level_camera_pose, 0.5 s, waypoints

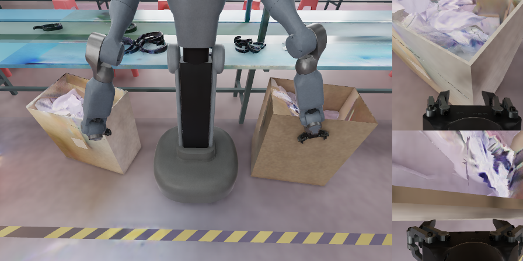R 668 865 770, 47 85 23, 88 -45 -13, 103. L -548 866 818, -30 78 54, 93 11 35, 61. Camera 554, 0 71 71, 100 0 0
R667716443547585523588455487103 L363716455470578554593511535061

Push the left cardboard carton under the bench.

R668716445547585525588455486103 L363716454471579554593510536060
